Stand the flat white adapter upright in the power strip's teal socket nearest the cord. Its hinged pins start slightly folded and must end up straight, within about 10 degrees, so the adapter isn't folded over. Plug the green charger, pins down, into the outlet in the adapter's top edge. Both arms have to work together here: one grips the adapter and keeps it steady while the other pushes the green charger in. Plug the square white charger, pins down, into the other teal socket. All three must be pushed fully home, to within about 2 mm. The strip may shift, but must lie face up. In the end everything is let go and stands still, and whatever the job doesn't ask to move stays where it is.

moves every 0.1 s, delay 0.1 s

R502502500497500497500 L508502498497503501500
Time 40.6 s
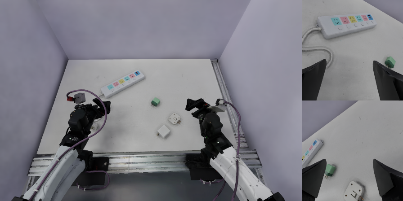C560 R562673350505514599584553488087 L437676349509523597587451503088

R505504500494500494500 L515504495494505502500
R509507501488500490500 L527507491488510504500
R512505501485500486500 L535505489485512506500
R513502502483499484500 L538499490485513508500
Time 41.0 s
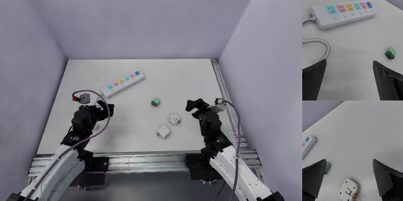C560 R564677350507522597587547483087 L443680346516532593589454500088

R512504500481497483500 L538499489485513508500
R513507499479496483500 L535502488484512509500
R513508498479496484500 L534504488484512510500
R513508498478495485500 L536503488484512510500
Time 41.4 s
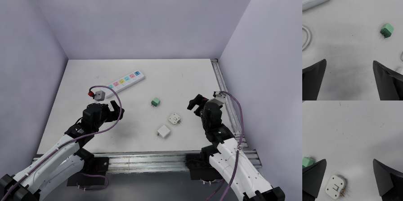C560 R568679350511539591592530476087 L457683342529550582592461491088

R513508498478495486500 L537503488485513510500
R514507498477494487500 L537502488485513510500
R513506497477494487500 L537501488486513511500
R513507497477493489500 L539500487486514511500
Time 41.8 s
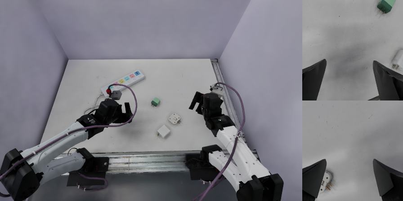C560 R572683351515559579596511473087 L469688337533568565594471482088

R513505496477493490500 L540502486486515511500
R515506496477493491500 L539503485486515511500
R514506496476493492500 L538503484486516512500
R514506496475492494500 L539503484486517513489
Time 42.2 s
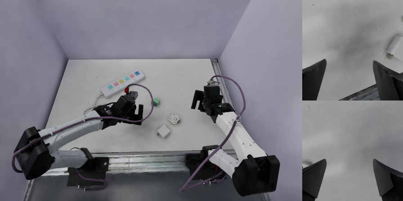C560 R576687351518575564597496477087 L482690333533581549593479471088

R513506496475492495500 L539503483486517513489
R514506495475492497500 L538505482486518514492
R513506493474492498500 L536505481486518515500
R513506492474492499500 L535505481487519516500
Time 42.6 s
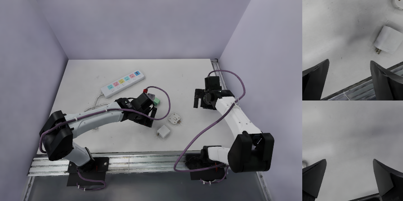C560 R580690351518588544598487484087 L496693329529590532590486459077

R513505492474492501500 L534505481487519517500
R512506491474492503500 L532505479487519518500
R512504490474493504500 L528505479487518518500
R508502490480494503500 L515502483490514514500
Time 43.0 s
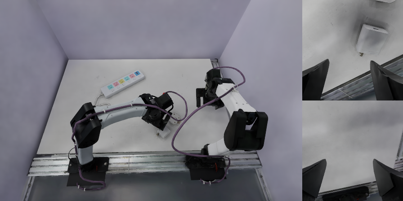C560 R585693352516596522599486493087 L511697325520596517583493444077

R506500489482494504500 L509501484491512514500
R505499489485495504500 L505498485492511513500
R506498492486496505500 L510497488493510512500
R506499492487496504500 L507500488493509511500
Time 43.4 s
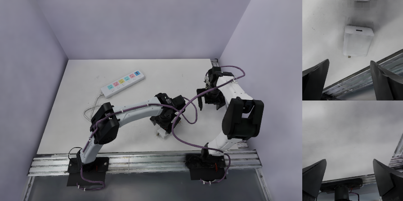C560 R587695352512599507599488499087 L518699322511599509576498435077

R503497492490497503500 L499499488494507509500
R503496492489497504500 L497497488494506509500
R504496493489497505500 L497495491495505507500
R505498494487497505500 L502495493496506506500
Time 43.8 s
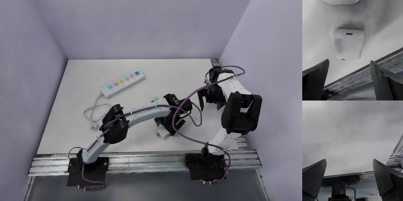C560 R589696352509600498600491502087 L522700320505600505572500431077

R505499492487497505500 L500497492495506507500
R503497490488497505500 L498497491495505507500
R503496490488498506500 L496496492496504506500
R504496491487498506500 L492496493497503505500
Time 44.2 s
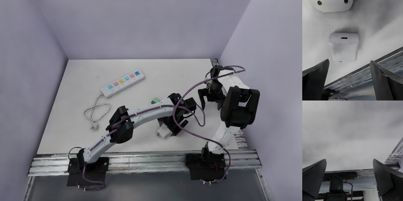C560 R590698352506599489600495504087 L525701320502600503570501428077

R503496492489498505500 L492494494497502504500
R501495490491498504500 L494494496498502502500
R499493489494498503500 L495494496498502502500
R499491491496499502500 L496495496
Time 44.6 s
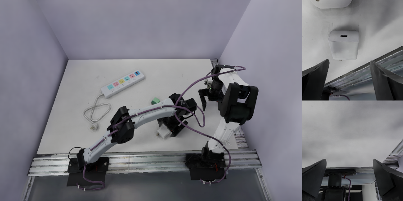C560 R592699352503598482600498505087 L524701319500600502569501428077

R499491492497499502500 L496495497
R499492493497500502500 L498497498
R499492494497500501500 L498499498
R500494496
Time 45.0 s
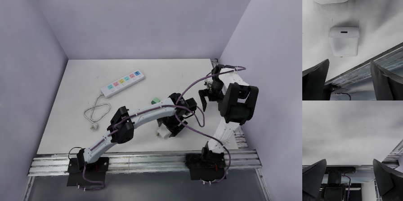C560 R592698351501598480600500506087 L523699319499600500568501427077

R500496497
R500499498
hold
hold
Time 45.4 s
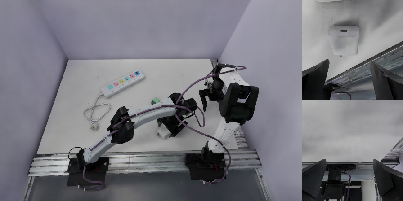C560 R591697350501598478600500506087 L523699318498600500568501427077

hold
L498510505
L496518509
L494523511
L495518509
L499514510
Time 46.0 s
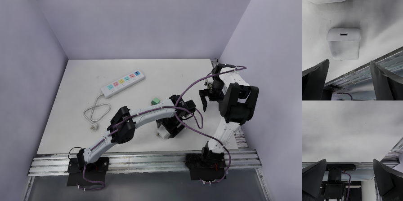C560 R591697350501598478600500506087 L521704318496600499567502426077

L500511510501498497500
L499512509501498498500
L498512507
L499510508
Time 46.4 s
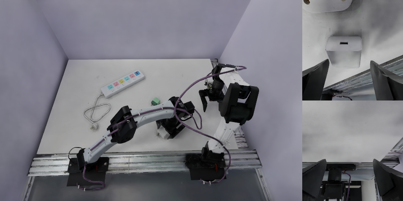C560 R591697350501598478600500506087 L522707319497600499567502425077

L498510507
L498510507
L497510507
L497507507
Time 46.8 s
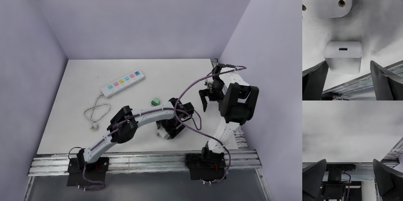C560 R591697350501598479600500506087 L522710319498600500567501425077

L497504507
L496503506
L496502506
L495502506
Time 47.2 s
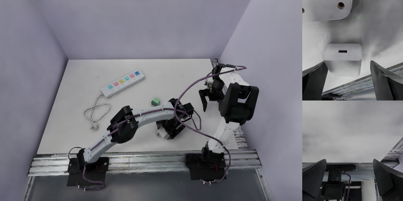C560 R592697350501598479600500506087 L522711319498600500567501425077

L496502506
L496501505
L498498504
L500497502
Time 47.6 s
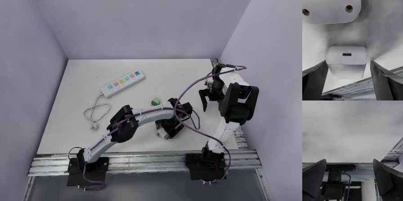C560 R592697350501598479600500506087 L521712320497600499568502427077

L501496501
L502495500
L501495500
L501496500
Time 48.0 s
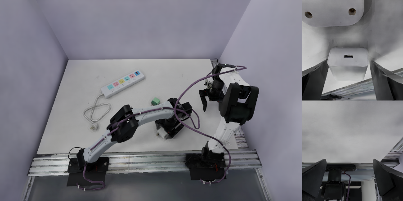C560 R592697350501598479600500506087 L521713320497600499568501427077

L501496500
L501496500
L501496500
L501496500
L501496500
L501498500
hold
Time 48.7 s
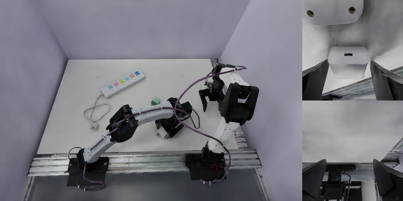C560 R592697350501598479600500506087 L521712321498600500568501427077

hold
hold
L500500500500500500460
L500500500500500500460
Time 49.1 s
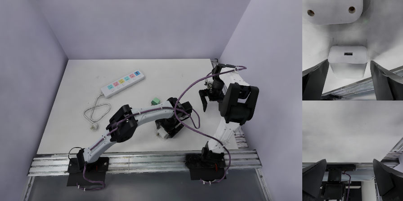C560 R592697350501598479600500506087 L521712321498600500568501427072

L500500500500500500460
L500500500500500500460
L500500500500500500460
L500500500500500500460
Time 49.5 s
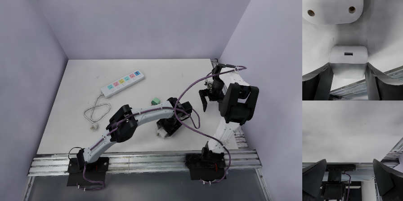C560 R592697350501598479600500506087 L521712321498600500568501427054

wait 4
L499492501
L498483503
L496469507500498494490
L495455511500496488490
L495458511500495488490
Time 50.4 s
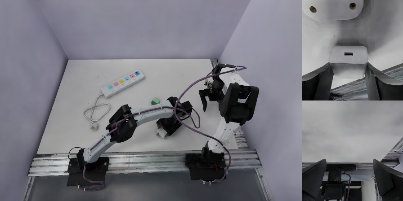C560 R592697350501598479600500506087 L521709321499600500568500427054

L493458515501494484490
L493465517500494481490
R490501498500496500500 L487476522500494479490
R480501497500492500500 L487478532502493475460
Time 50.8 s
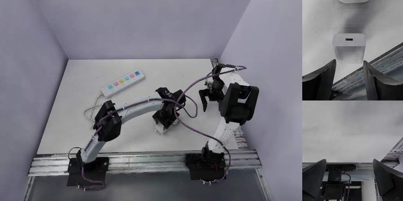C560 R591697350501598479600500506087 L516695325514599502572491431034

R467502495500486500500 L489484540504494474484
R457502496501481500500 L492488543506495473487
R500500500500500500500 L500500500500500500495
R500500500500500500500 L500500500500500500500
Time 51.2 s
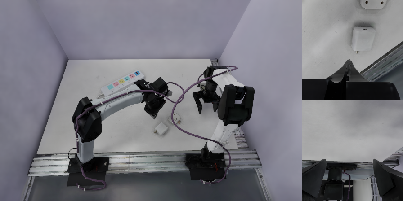C560 R582697348503597478598501519087 L508689336533594507576478438000

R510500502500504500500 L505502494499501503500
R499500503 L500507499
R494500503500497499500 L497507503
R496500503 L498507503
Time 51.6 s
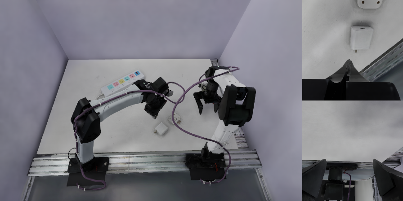C560 R585697347502598478599501515087 L509687334533594507574479436000

R498500503 L498507502
R498500503 L498507502
R499500503 L498507502
R500500503 L499507501
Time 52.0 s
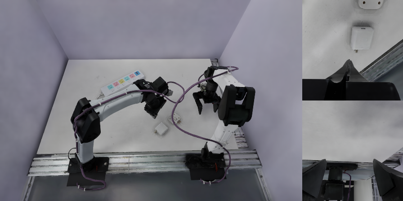C560 R584697347502598478599501516087 L509687334533594507574479436000

R501500502 L500507500
R501500502 L500507499
L500507499
L501506499
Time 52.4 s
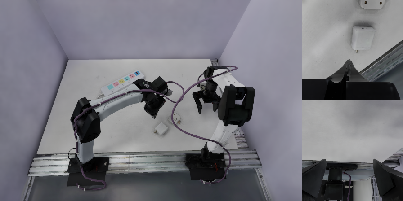C560 R584697348502598479599501516087 L509688334533594507575479437000

L501504500
R501502499 L502502501
R500502499
L502499501
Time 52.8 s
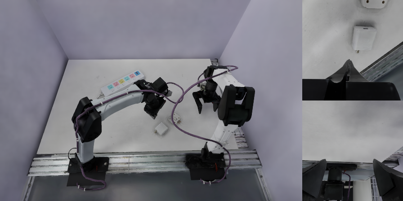C560 R584697348503598479599500517087 L508689334531595506575479438000

L502498500
L501498500
L501498501
L501499500
L500500500
L500500500500500500500
hold
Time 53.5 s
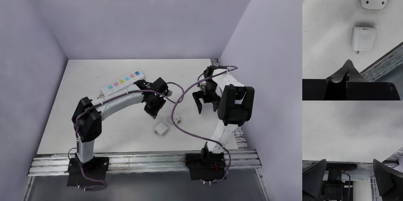C560 R584697348503598478599501517087 L509689334532595506575479438000

hold
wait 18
L503504496499501504540
L507507493498503507540
L513513488497505513540
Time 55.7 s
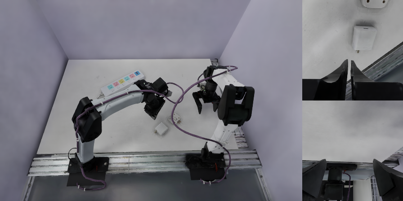C560 R584697348503598478599501516087 L508690334530595505576480438023

L518513486498506515539
L515508486500506513535
L509506486500505513521
L505503490501504512500
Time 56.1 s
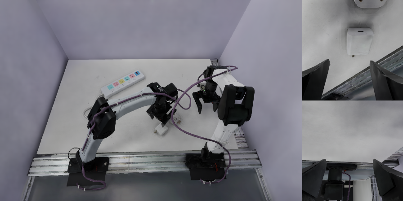C560 R584697348503598478599500516087 L514696330518598500574486434076

L506501493501503511500
L505503494501503510500
L502502494501502509500
L502501492501503508500
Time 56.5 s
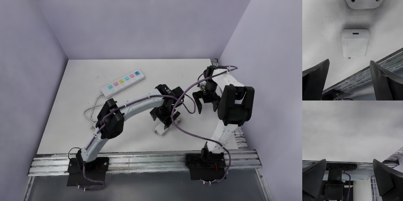C560 R584697348503598478599500516087 L516698328509600499572493431077

L503500493501503507500
L504500494501503507500
L504501494501503507500
L501500496501502506500
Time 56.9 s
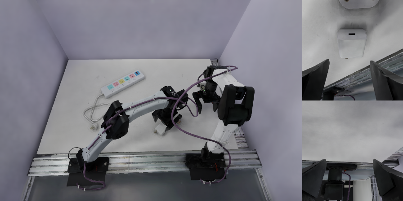C560 R584697348503598478599500516087 L518699326503600498571497429077

L499498497502501504500
L498496498502501502500
L499495499
L500495499
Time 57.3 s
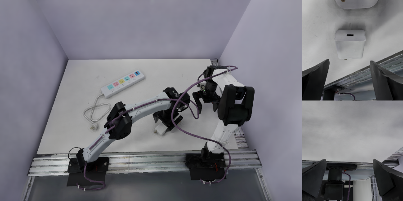C560 R584697348503598478599500516087 L518701325500600498570499429077

L500495499
L500495499
L500495499
L501495500
